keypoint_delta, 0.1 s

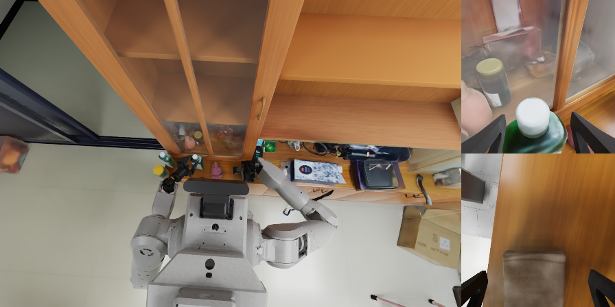R 92 1262 320, -30 95 -2, -11 -1 99, 89. L -213 1103 366, 53 31 79, 83 1 -56, 58. Camera 1274, 0 94 34, 100 0 0

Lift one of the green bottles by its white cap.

R495516498499500499500501499 L504503510503500497495500502
